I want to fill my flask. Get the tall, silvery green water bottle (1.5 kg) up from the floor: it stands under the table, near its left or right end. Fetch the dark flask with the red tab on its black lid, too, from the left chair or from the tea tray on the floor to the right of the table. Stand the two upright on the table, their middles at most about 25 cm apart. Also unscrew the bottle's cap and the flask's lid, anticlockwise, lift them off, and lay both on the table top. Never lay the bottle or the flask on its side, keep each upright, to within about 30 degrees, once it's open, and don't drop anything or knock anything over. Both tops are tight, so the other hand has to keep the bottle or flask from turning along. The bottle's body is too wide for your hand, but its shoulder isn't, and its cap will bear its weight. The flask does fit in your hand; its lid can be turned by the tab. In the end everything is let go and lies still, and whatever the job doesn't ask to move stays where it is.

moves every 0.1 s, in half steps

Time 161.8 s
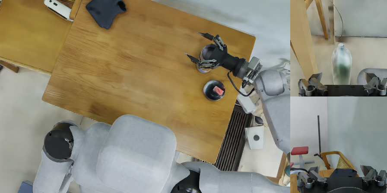C581 R536784345416518552552500585087e613735224 L421939285519561577597501475088e400809193

L550546618505488496500
L546550617504484498500e519588563
L545556616504482500500e519588574
L545558600502480499500
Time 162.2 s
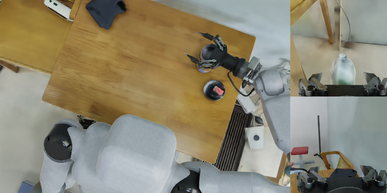C581 R536784345416518552552500585087e613735224 L429949308510559580599501487088e405826205

L538560588499474498500
L528546562499480498500e529556561
L516532543502486499500e501538556
L505518517
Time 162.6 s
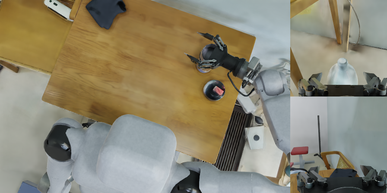C581 R536784345416518552552500585087e613735224 L433957320500558581600500500088e411836215

L507510501
L499502498
hold
hold
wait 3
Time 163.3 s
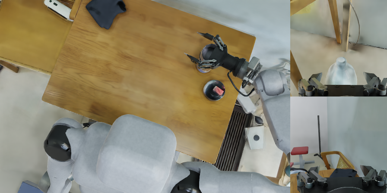C581 R536784345416518552552500585087e613735224 L434958320500559581600500500088e411837217

L500510515500500500460
L499520529500500500460
L500532548500500500471e486528560
L496538554500500500490e483530574
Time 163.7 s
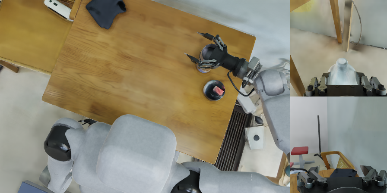C581 R536784345416518552552500585087e613735224 L433962326499559581600500501050e411841223

L501534551
L503530540
L499526530
L500522526e493512546
